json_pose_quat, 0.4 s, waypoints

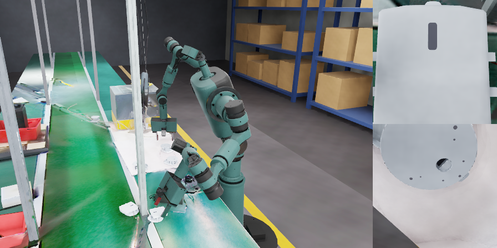R 399 -285 84, -6 -29 -96, 98 -21 1, 86. L 483 386 40, 52 13 -85, 24 -97 0, 86. Base. Head 6 63. Camera 557 1582 860, -15 -93 -34, -99 15 0
{"right": {"position": [0.399, -0.285, 0.084], "rotation": [0.096, 0.770, 0.620, -0.114], "gripper": 0.086}, "left": {"position": [0.483, 0.386, 0.040], "rotation": [0.033, -0.954, -0.116, -0.275], "gripper": 0.086}, "base": [0.000, 0.000, 0.000], "head": [0.097, 1.100]}

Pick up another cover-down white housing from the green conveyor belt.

{"right": {"rotation": [0.097, 0.770, 0.620, -0.113]}, "left": {"position": [0.487, 0.387, 0.032], "rotation": [0.034, -0.954, -0.113, -0.274], "gripper": 0.046}}
